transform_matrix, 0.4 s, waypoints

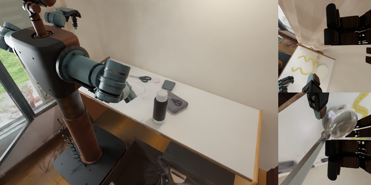R 333 61 64, 33 -47 -82, -86 -50 -6, 76, tips -69 -63 115, -95 -154 118, -69 -162 116, -14 -82 62, 5 -92 53. L 461 400 499, -3 1 -100, 68 74 -1, 147, tips -81 47 121, -118 210 87, -92 222 82, -12 82 61, 8 92 52. Camera -352 -734 928, 63 40 -67, 54 -84 0
right matrix: 0.382 -0.864 0.327 0.333 -0.727 -0.500 -0.470 0.061 0.570 -0.059 -0.819 0.064; gripper: 0.076; thumb: -0.069 -0.063 0.115; index: -0.095 -0.154 0.118; middle: -0.069 -0.162 0.116; ring: -0.014 -0.082 0.062; little: 0.005 -0.092 0.053
left matrix: -0.735 0.677 -0.029 0.461 0.677 0.736 0.014 0.400 0.031 -0.010 -0.999 0.499; gripper: 0.147; thumb: -0.081 0.047 0.121; index: -0.118 0.210 0.087; middle: -0.092 0.222 0.082; ring: -0.012 0.082 0.061; little: 0.008 0.092 0.052

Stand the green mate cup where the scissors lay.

right matrix: 0.380 -0.866 0.324 0.334 -0.730 -0.496 -0.470 0.062 0.568 -0.057 -0.821 0.064; gripper: 0.106; thumb: -0.074 -0.056 0.119; index: -0.103 -0.167 0.116; middle: -0.081 -0.184 0.110; ring: -0.014 -0.081 0.062
left matrix: -0.736 0.677 -0.029 0.461 0.677 0.736 0.014 0.400 0.031 -0.010 -0.999 0.499; gripper: 0.104; thumb: -0.077 0.061 0.116; index: -0.098 0.174 0.111; middle: -0.075 0.188 0.107; little: 0.008 0.092 0.053
